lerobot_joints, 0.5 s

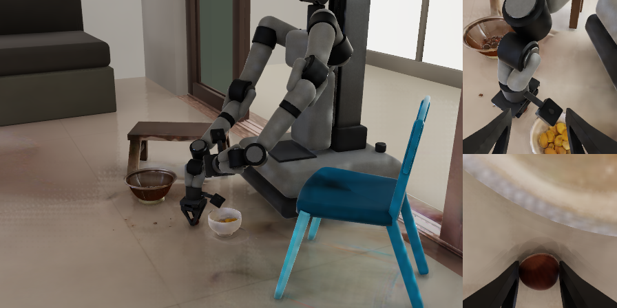R joints -21 -17 -28 -35 -96 -17 -60, 454 49 16, 0 -1 -100, 64 77 -1, 35. L joints -57 44 -93 -54 60 -46 -66, 414 166 251, -9 -88 -47, -100 10 0, 49. Camera 931 1690 885, -33 -88 -34, -94 35 0
{"right_j1.pos": -21.4, "right_j2.pos": -17.2, "right_j3.pos": -28.0, "right_j4.pos": -34.7, "right_j5.pos": -95.6, "right_j6.pos": -17.2, "right_j7.pos": -60.1, "right_grip.pos": 39, "left_j1.pos": -57.0, "left_j2.pos": 43.7, "left_j3.pos": -93.3, "left_j4.pos": -53.5, "left_j5.pos": 59.6, "left_j6.pos": -45.8, "left_j7.pos": -66.2, "left_grip.pos": 54}

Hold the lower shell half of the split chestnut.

{"right_j1.pos": -21.7, "right_j2.pos": -17.0, "right_j3.pos": -29.3, "right_j4.pos": -34.5, "right_j5.pos": -94.1, "right_j6.pos": -16.9, "right_j7.pos": -59.8, "right_grip.pos": 28, "left_j1.pos": -57.0, "left_j2.pos": 43.7, "left_j3.pos": -93.3, "left_j4.pos": -53.5, "left_j5.pos": 59.6, "left_j6.pos": -45.8, "left_j7.pos": -66.2, "left_grip.pos": 54}
